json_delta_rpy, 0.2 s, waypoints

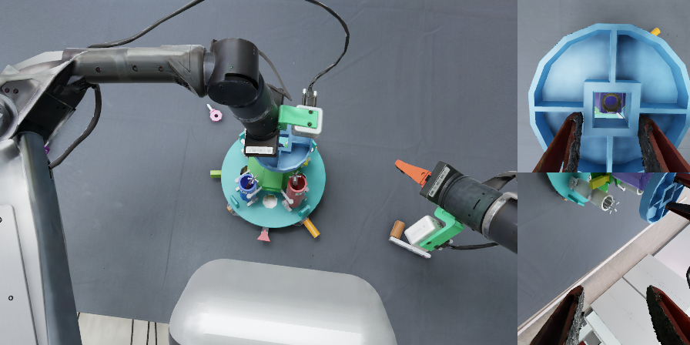R 368 -186 360, 52 53 -66, 9 74 67, 41. L 422 27 279, 0 -25 -97, -100 1 0, 36. Camera 159 23 1027, 26 3 -96, 10 -99 0

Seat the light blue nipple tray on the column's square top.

{"left": {"position": {"x": -0.9, "y": -4.8, "z": -1.8}, "rotation": {"roll": -0.5, "pitch": 0.1, "yaw": -0.4}, "grip": 0.26}}
